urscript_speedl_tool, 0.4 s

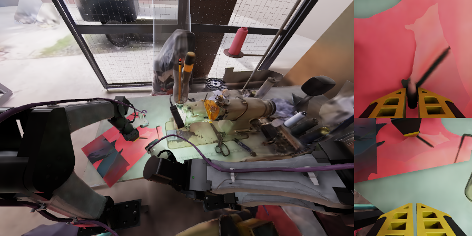R -69 474 139, -53 69 50, 75 10 66, 0. L -198 540 277, 18 98 5, 65 -8 -75, 8. Camera 561, 4 80 60, 100 -5 0

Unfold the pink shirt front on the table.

speedl(in_tool([0.000, 0.000, 0.000, 0.00, 0.00, 0.00]), a=5) # right
rq_move(254) # right
speedl(in_tool([0.047, -0.070, 0.000, 0.16, 0.04, -0.98]), a=5) # left
rq_move(255) # left
